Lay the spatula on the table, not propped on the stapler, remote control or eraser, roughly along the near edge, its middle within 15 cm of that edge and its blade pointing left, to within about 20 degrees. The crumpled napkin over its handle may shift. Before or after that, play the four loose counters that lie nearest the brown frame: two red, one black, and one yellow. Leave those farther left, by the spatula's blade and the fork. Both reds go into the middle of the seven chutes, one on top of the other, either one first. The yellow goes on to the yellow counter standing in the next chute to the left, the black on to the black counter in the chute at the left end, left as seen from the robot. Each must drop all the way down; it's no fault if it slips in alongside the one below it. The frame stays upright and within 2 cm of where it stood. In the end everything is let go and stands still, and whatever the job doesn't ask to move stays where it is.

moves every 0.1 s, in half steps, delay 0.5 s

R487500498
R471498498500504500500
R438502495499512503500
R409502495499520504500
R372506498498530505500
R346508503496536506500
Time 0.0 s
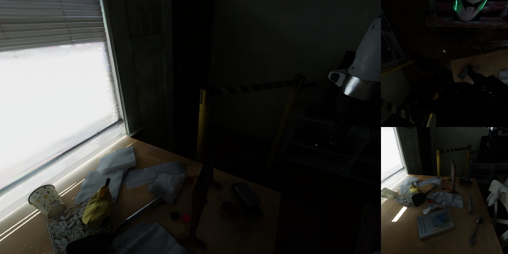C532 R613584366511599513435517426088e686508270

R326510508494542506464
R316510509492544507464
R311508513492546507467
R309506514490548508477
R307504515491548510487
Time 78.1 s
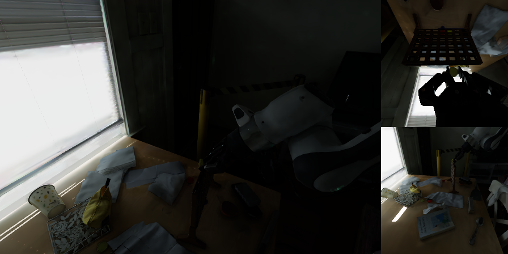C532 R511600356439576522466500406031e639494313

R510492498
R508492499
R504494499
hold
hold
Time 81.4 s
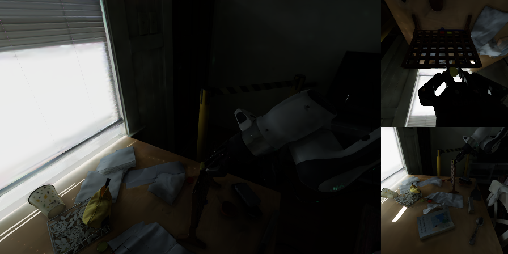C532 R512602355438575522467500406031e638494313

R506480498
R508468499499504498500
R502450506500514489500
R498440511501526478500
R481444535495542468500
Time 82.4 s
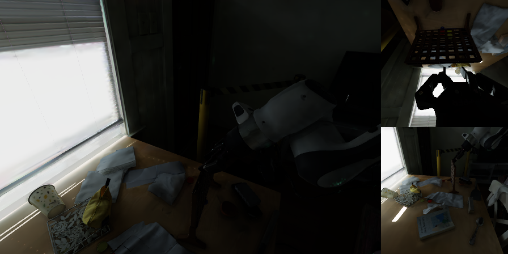C532 R511597356444579526459501409050e640494312

R430592589444556480500
R437600585439552484500
R450604578436548489500
R458604571433546492500
R469604560432544495500
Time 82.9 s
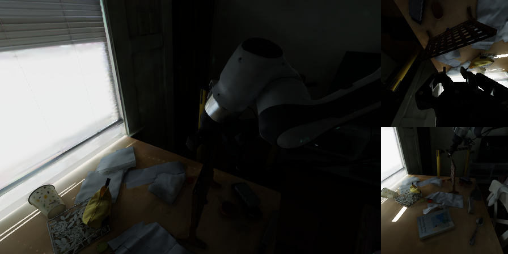C532 R506592370473591533428504431050e631497317

R477604553429542498500
R485604542430540500500
R491602535428540501500
R498600524428540501500
R500598517428542501500
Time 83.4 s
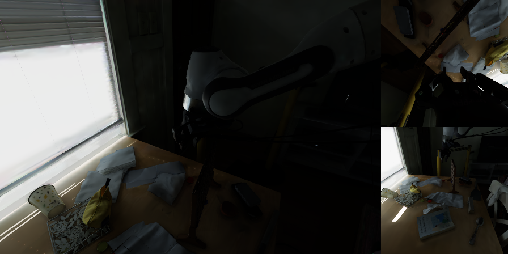C532 R500609389488599506408491461050e613511336

R501596508429544498500
R498594501430546496500
R492586495436546493500
R486580490442544493500
R478566487451538494500
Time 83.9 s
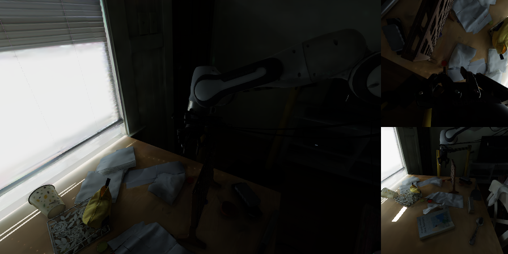C532 R504628401486594470401484496050e607529354

R474556482461532497500
R470538477470522500500
R468526471477514502500
R470508470484506504500
R473496472486502503500
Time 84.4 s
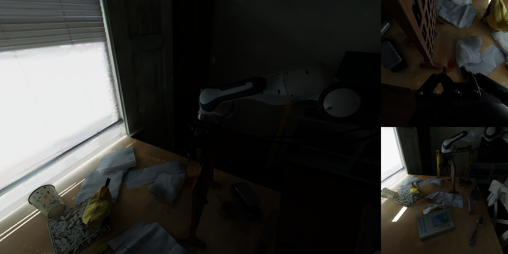C532 R509647406477580445405493531050e607549367

R478490474489500504500
R480488473489500504500
R482490473491498503500
R483490470491498503500
R487494475492498503500
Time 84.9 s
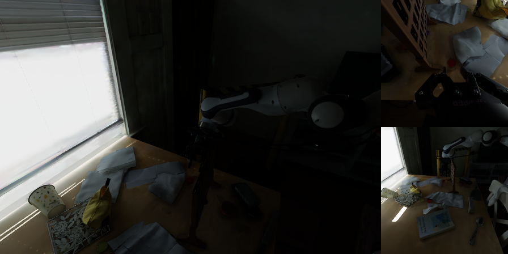C532 R507656406471574440410500543050e607560370

R489498483
R495500493
hold
hold
R503500503
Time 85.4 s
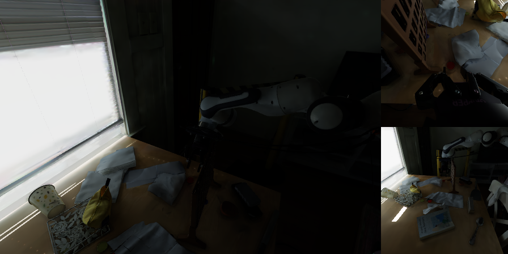C532 R505655404470572437410500544050e606561370

R503500501
R504500501
R504500501
hold
hold
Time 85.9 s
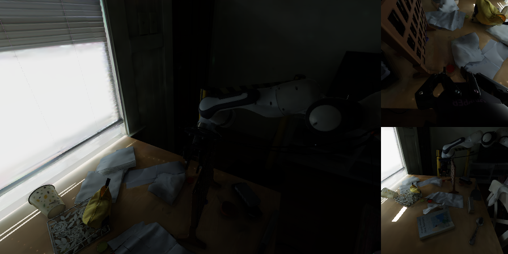C532 R504655403470571436410500543050e606562370

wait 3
R501506496
R498514494
R497524492500500500495
R497534491500500500495
R493538486500500500495
R490538484
R486534484
R484530485
R484524486
R486522486
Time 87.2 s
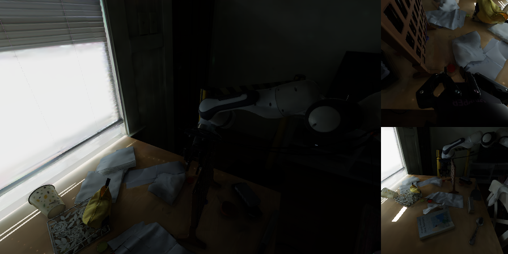C532 R505657402470570435410502543045e605563369

R488520491
R491520493
R493522498
R494524500
R494524502
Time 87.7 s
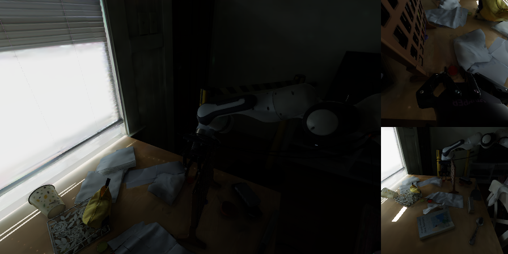C532 R503661398471570435410502543044e604564369

R494526502
R492522503505502502493
R492522503505502502493
R492522503505500502494
R496524501
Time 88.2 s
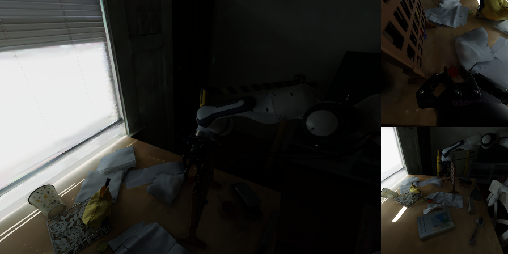C532 R503663397471570435410502543044e604564369

R496522501
R496522501
R496522501
R496522501
R496522501
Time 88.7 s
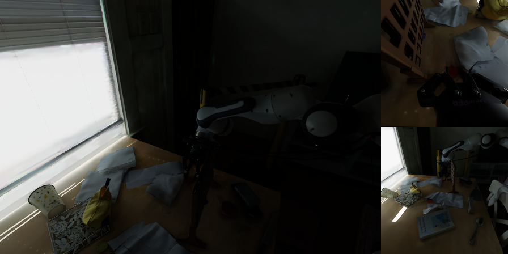C532 R503663397470570435410502543036e604565369

R496522501
R496522501
R496522501
R496522501
R496522501
R496522501
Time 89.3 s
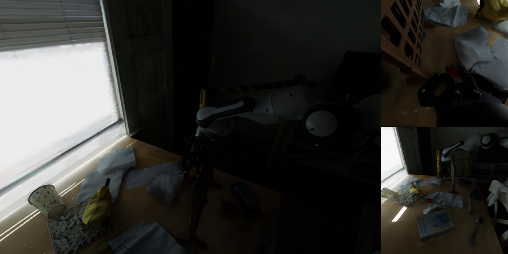C532 R503663398470570435410501543036e604565369

R496522501
R496522501
R496522501
R496522501
R496522501
R496522501
R496522499
R495520498
R495520498504502499489
R495518498504502499489
R499518496502500499468
R501518497502500499470
R503498503502500499470
R506478511504500499470
R516446515507494502490
R525416521511486502490
R533378514522472507490
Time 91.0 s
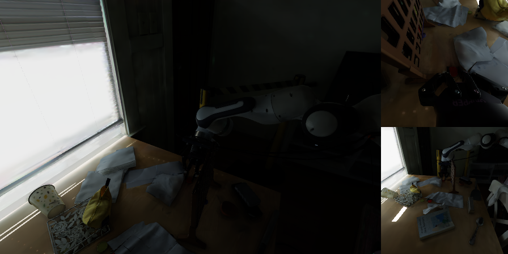C532 R502663398470570436410500543031e604565368

R542356500529460509490
R543350484538448510490
R541352472544442510490
R531364461549438512490
R521376458554438514490
R511388460559438517490
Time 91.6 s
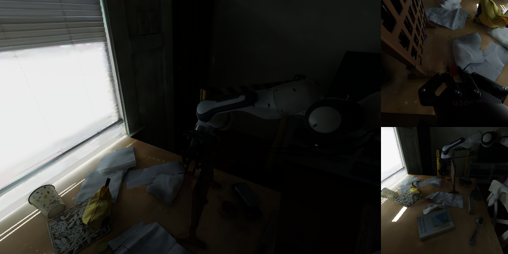C532 R502652402471574439407492535031e604557367

R507396461562440518490
R508402457564440519490
R510404452567440520490
R521406441568442522490
R533408433568442524490
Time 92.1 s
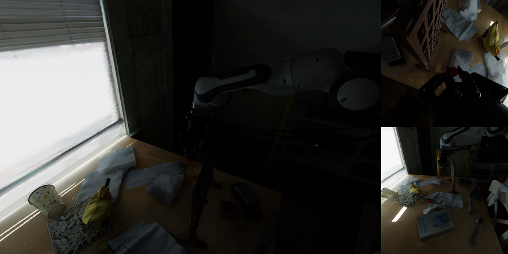C532 R502630399480585452403477500031e606537360

R552414421568444524490
R566420412568446524490
R582430404568448522490
R595436398566448523490
R600450400561452522490
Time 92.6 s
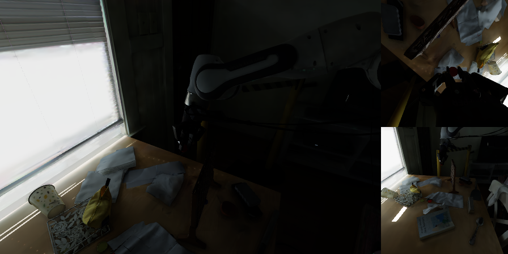C532 R496612392477595481415470456031e611518345

R602460406557454522490
R594474419549462518490
R583484429540466517490
R564494447531474514490
R548500461523480511490
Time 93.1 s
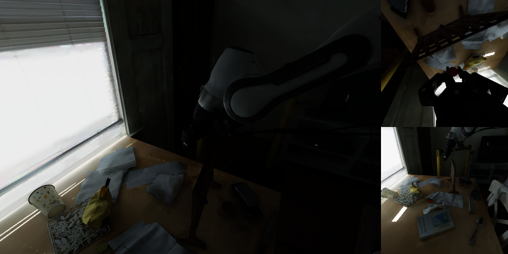C532 R501600378461592507440480422031e626501326

R530502478517486507490
R517502488512490504490
R508498493508494504490
R502496493505496502490
R499492492505496502490
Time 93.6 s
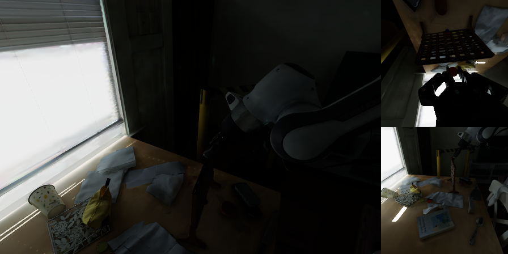C532 R514598365447583519459495409031e639494311

R497490491505496502490
R497490491505496502490
R497490491503496501490
R497490491
R497490491
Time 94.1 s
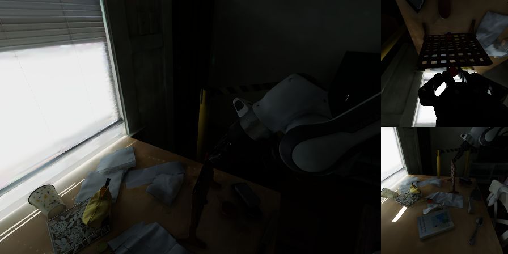C532 R517600364445581521462499407031e640494310

R498490494
R501492497
R501496497
hold
hold
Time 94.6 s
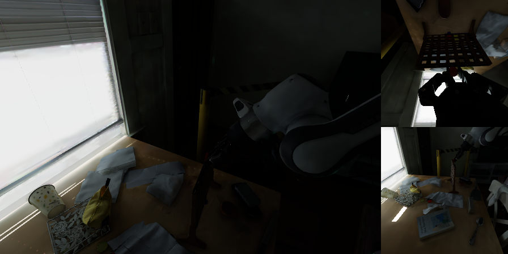C532 R517600363445581521463499407031e640494309

hold
hold
hold
hold
hold
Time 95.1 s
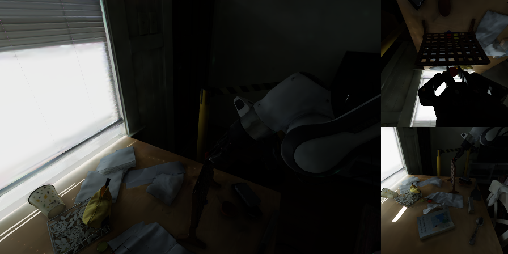C532 R516599363444580521464500407031e641494309

hold
R499502503
R499506503
R499510503
R497516503
R497518503
R495518504
R493516505
R491516505
R491514505
R489512506
R489510506
R489510506
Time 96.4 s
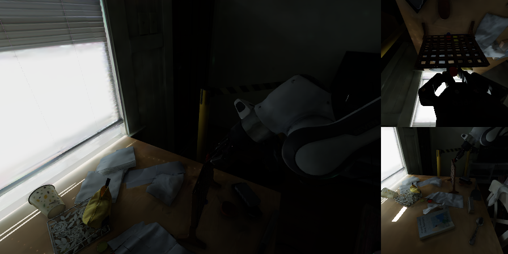C532 R517600362445581521464500407031e641494309

R489508506
R489508506
R491506505
R493506505
R495506504
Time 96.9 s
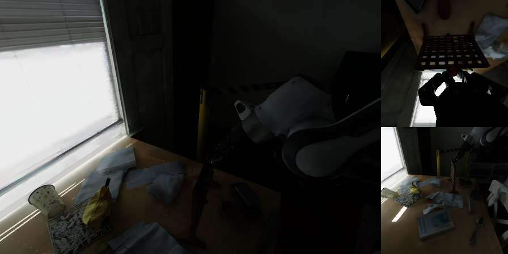C532 R518601362445581521464500407031e641494309

R497504503
hold
R496496501
R497494499
R499494498
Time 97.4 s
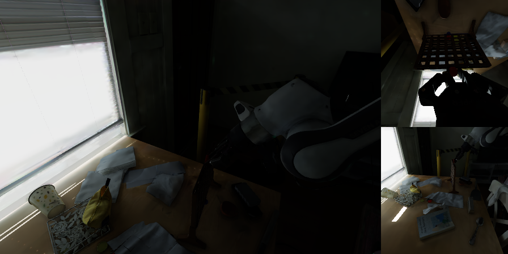C532 R517602363444580522464500407031e639494310

R501496497
R501496497
hold
hold
R504498499
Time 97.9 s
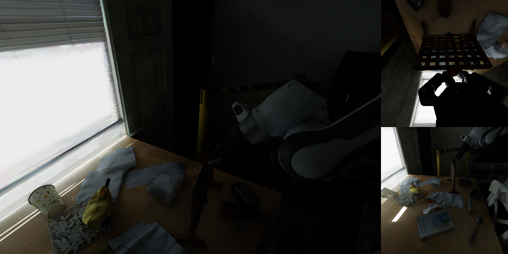C532 R516603363444580521464500407031e638494311

R504498499
R504498499
R504498499
hold
hold
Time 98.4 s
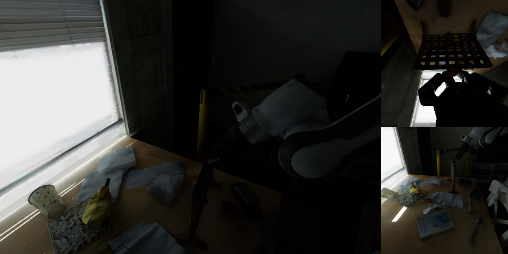C532 R516602363444580521464500407031e639494311

hold
R502498499502500499520
R502498499503500501520
R502498499500500500520
R503496501500500500512
R506486500
R510476498
R518452496500500500538
R524432491500500500538
R526422490501498502534
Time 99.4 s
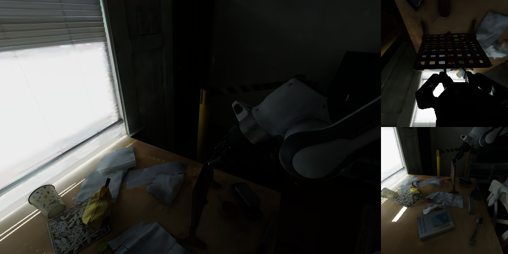C532 R516602363445580521464500407051e640494310

R528420488501498502525
R526436489501496502516
R522454490500496500507
R514478493
R509494495
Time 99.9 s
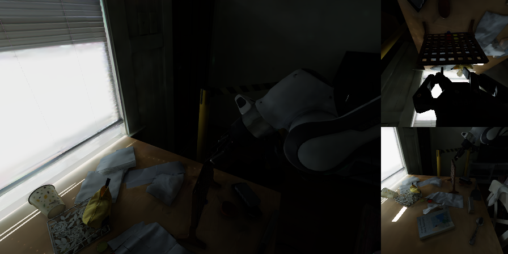C532 R518595363445581522463500407067e643493307

R505504496
R503508497
R503508497
R501506497
hold
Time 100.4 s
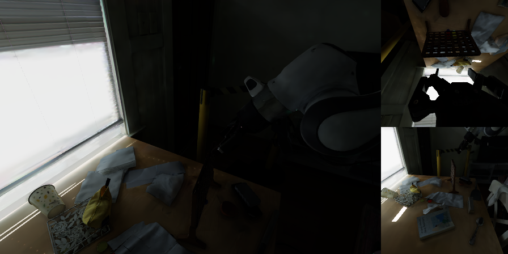C532 R521584362445580522463500407088e652492300

hold
hold
hold
hold
hold
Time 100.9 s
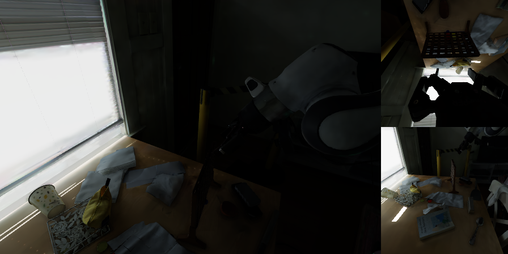C532 R522585361445581521464500407088e652492300

hold
hold
hold
hold
hold
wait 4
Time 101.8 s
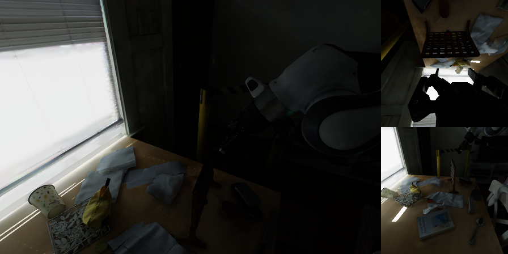C532 R521585361444580521464500407088e653492300

done
